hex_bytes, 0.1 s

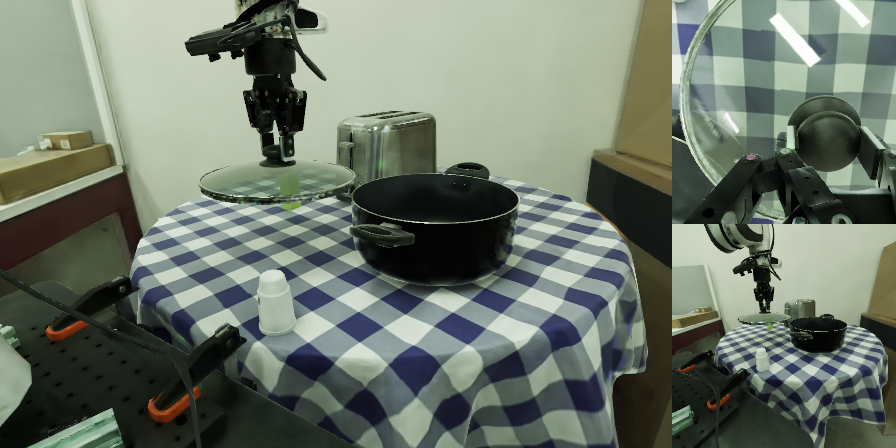R -98 118 619, -3 100 -2, -68 -1 73, 48. Camera 288, -2 37 93, 100 5 0

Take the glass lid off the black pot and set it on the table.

87B8B88B87FC7FA803EB4
